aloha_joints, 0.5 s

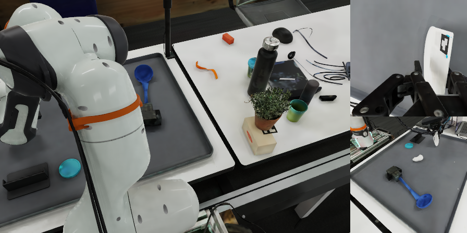R joints -3 28 31 -122 -57 159 -27, 548 313 65, 34 6 -94, -92 -17 -34, 30. Camera -207 -11 869, 60 -22 -77, -34 -94 0
[-0.053, 0.485, 0.541, -2.123, -0.995, 2.770, -0.480, 0.35]

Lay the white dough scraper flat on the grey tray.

[-0.045, 0.476, 0.531, -2.146, -1.013, 2.782, -0.457, 1.00]
